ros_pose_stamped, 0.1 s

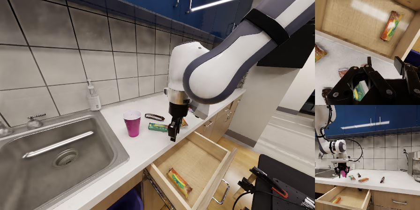R 504 83 249, 1 -3 -100, -34 94 -3, 52. Camera 313 381 553, 65 -63 -42, -68 -73 3
pose: {position: {x: 0.5037, y: 0.0831, z: 0.2490}, orientation: {x: -0.175, y: 0.984, z: -0.015, w: 0.001}}
gripper: {position: 0.0516}

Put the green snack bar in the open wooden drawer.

pose: {position: {x: 0.5529, y: 0.0752, z: 0.2513}, orientation: {x: -0.268, y: 0.963, z: 0.000, w: -0.001}}
gripper: {position: 0.0512}
